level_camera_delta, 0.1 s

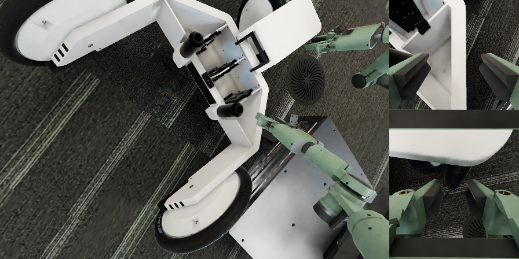R 680 582 302, -22 95 20, 74 3 67, 30. L 459 562 14, 8 90 42, 98 0 -19, 63. Camera 873, 33 94 -4, 95 -33 0

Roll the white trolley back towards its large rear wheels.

R500494495498498502501 L504508503500501500497
